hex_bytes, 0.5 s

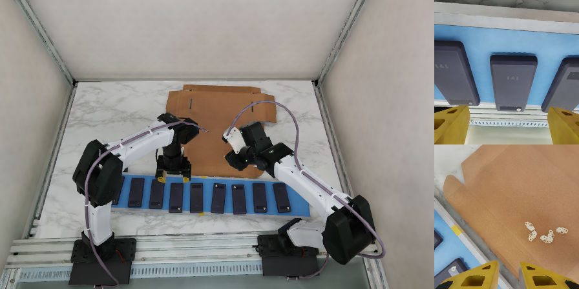R 79 829 437, -42 80 42, 70 0 71, 15. L -116 887 364, -1 95 -31, 100 2 1, 60. Camera 977, 3 87 50, 100 -4 0

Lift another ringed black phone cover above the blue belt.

7F57FE8008087F9803D8A81A80884580080080057E
